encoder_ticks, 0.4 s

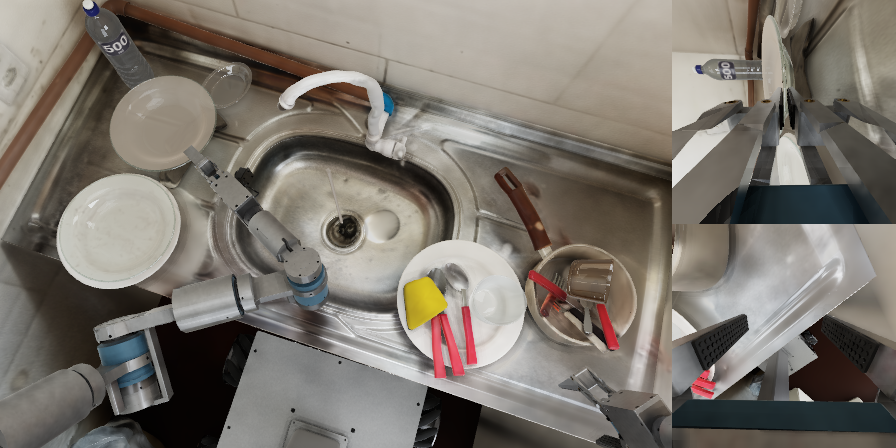R joints 138 -103 -59 -115 -54 141 -18, 339 -403 60, 1 0 -100, -68 -73 -1, 93. L joints -116 -98 149 -70 47 116 -12, 579 393 56, 46 81 -37, -17 -33 -93, 5. Camera 307 18 912, 25 8 -96, 30 -96 0
3619,876,1376,741,1430,3658,1842,93,727,931,3746,1257,2587,3372,1910,5

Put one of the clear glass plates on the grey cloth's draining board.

3622,880,1378,743,1430,3658,1839,93,729,926,3743,1278,2586,3364,1894,0
